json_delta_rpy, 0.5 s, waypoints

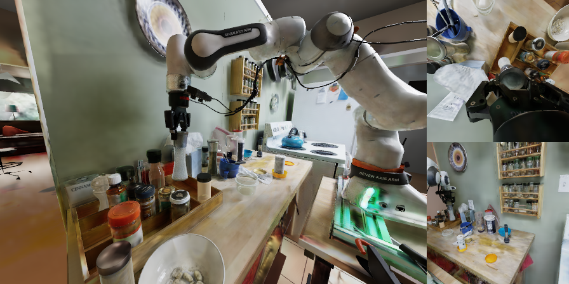R 560 453 230, -2 4 -100, -43 90 5, 64. Camera 109 742 316, 67 -72 -19, -73 -68 1

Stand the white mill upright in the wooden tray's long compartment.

{"arm": {"position": {"x": 15.0, "y": 5.9, "z": 2.1}, "rotation": {"roll": -2.5, "pitch": -1.0, "yaw": -0.7}, "grip": 0.28}}
